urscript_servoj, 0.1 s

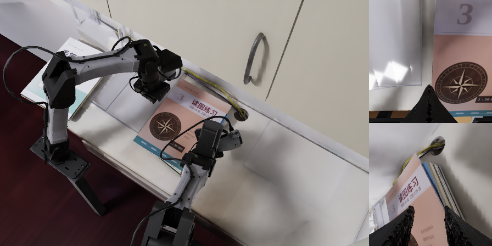R joints 15 69 34 -6 -3 59, 331 -153 110, 71 24 -66, -40 -64 -65, 41. L joints -29 109 94 -74 2 -32, 315 72 121, 1 -4 -100, 5 -100 4, 0. Camera -168 -391 1266, 37 26 -89, 58 -82 0
servoj([0.2633, 1.2122, 0.6005, -0.1103, -0.0549, 1.0227]) # right
rq_move(145) # right
servoj([-0.5057, 1.8938, 1.6467, -1.2952, 0.0311, -0.5622]) # left
rq_move(255) # left

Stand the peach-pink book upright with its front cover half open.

servoj([0.2689, 1.2170, 0.5938, -0.0897, -0.0432, 1.0307]) # right
servoj([-0.5178, 1.9180, 1.6079, -1.2668, 0.0052, -0.5748]) # left
